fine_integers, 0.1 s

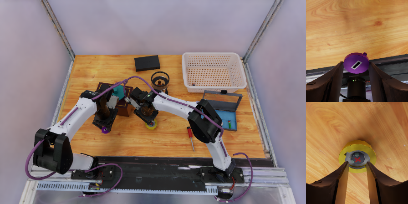R 260 43 50, 14 19 -97, 81 -59 0, 29. L 196 253 101, 8 -1 -100, -26 -97 -1, 41. Camera -167 0 976, 50 3 -86, 2 -100 -2
25994,4283,4989,-26857,-13714,-3304,2871,19559,25339,10126,31094,-4071,1290,4099

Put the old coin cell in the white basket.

25989,4181,4658,-26868,-13733,-3259,2852,19559,25340,10127,31094,-4071,1290,0
